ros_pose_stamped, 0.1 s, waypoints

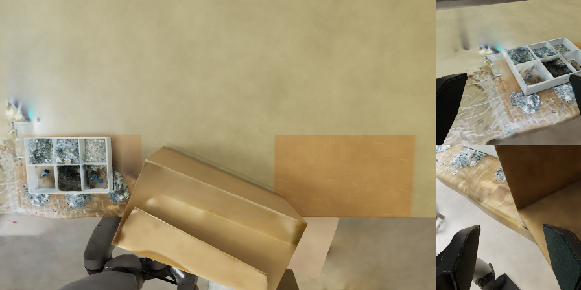R 178 -149 48, 54 72 -43, 68 -67 -28, 49. L 164 278 227, 89 -36 -28, -36 -93 2, 82. Camera 523 -384 950, -11 4 -99, 0 -100 -4
right_pose: {position: {x: 0.1781, y: -0.1489, z: 0.0482}, orientation: {x: -0.806, y: -0.255, z: -0.434, w: 0.312}}
right_gripper: {position: 0.0491}
left_pose: {position: {x: 0.1640, y: 0.2779, z: 0.2270}, orientation: {x: 0.786, y: -0.143, z: 0.590, w: 0.118}}
left_gripper: {position: 0.0818}

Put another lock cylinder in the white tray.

right_pose: {position: {x: 0.2263, y: -0.3090, z: 0.0368}, orientation: {x: -0.854, y: -0.143, z: -0.490, w: 0.096}}
right_gripper: {position: 0.0494}
left_pose: {position: {x: 0.1640, y: 0.2778, z: 0.2271}, orientation: {x: 0.785, y: -0.144, z: 0.590, w: 0.118}}
